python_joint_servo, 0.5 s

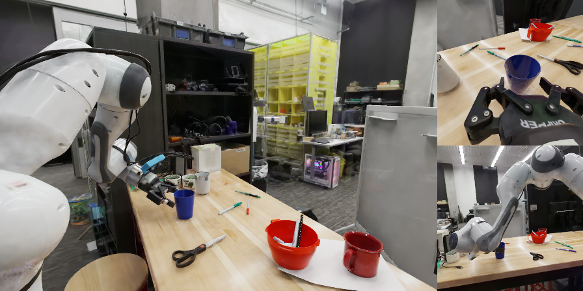R joints 13 40 28 -106 -74 90 -31, 555 168 65, 32 -82 -46, -93 -36 -1, 87. Camera -54 -407 446, 82 53 -20, 54 -84 -1
arm.servo_j([0.235, 0.701, 0.496, -1.846, -1.292, 1.572, -0.538])
arm.gripper.move(0.087)

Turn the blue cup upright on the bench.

arm.servo_j([0.242, 0.575, 0.548, -1.849, -1.192, 1.494, -0.622])
arm.gripper.move(0.088)
